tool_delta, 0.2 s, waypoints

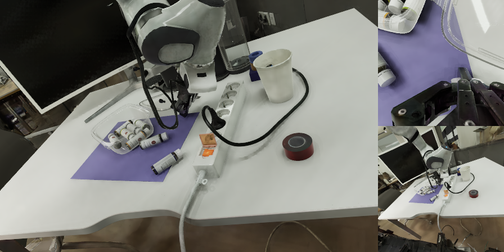R -160 355 647, -49 81 34, 56 0 83, 0. Camera 374, -21 52 83, 93 38 0

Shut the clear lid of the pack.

R504499502500503501500
